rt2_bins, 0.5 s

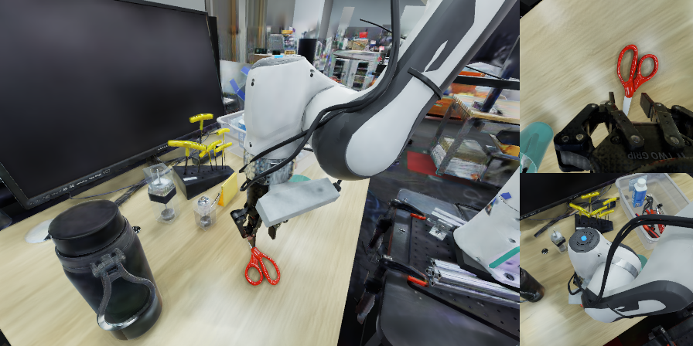R 449 307 53, -2 0 -100, 48 88 -1, 46. Camera 303 578 420, 43 -72 -54, -83 -55 6

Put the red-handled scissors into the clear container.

0 128 128 128 128 128 128 121
